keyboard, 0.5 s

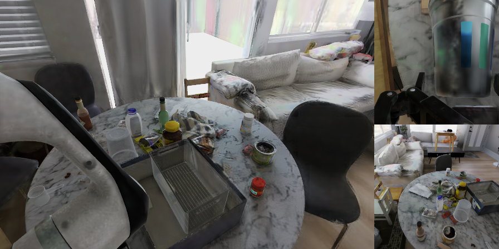R -220 549 198, -43 77 47, 75 1 66, 88. Camera 583, 1 57 82, 100 -1 0

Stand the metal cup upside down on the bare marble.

-
